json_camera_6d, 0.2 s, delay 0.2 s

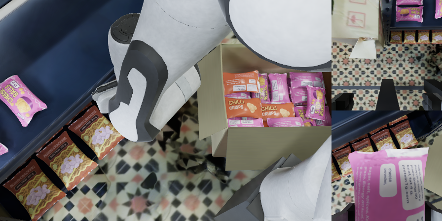R -61 -26 796, -1 39 92, 91 -37 17, 61. L -332 238 387, 0 39 92, 69 -67 28, 78. Camera 1316, 0 -38 -93
{"right": {"position": [-0.061, -0.026, 0.796], "rotation": [-0.410, -0.841, 0.351, 0.912, -0.374, 0.170], "gripper": 0.061}, "left": {"position": [-0.332, 0.238, 0.387], "rotation": [-0.726, -0.636, 0.263, 0.688, -0.668, 0.283], "gripper": 0.078}}

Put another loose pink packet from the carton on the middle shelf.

{"right": {"position": [-0.201, -0.058, 0.786], "rotation": [-0.684, -0.674, 0.279, 0.730, -0.633, 0.259], "gripper": 0.060}, "left": {"position": [-0.332, 0.238, 0.387], "rotation": [-0.726, -0.636, 0.263, 0.688, -0.668, 0.283], "gripper": 0.078}}
